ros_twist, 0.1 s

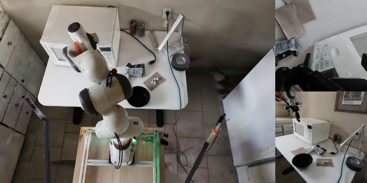R 508 221 336, 19 -8 -98, 36 93 0, 88. Camera -294 -109 1428, 45 2 -89, 4 -100 0

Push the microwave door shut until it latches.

twist: {linear: {x: 0.000, y: 0.000, z: 0.000}, angular: {x: 0.00, y: 0.00, z: 0.00}}
gripper: {position: 0.088}
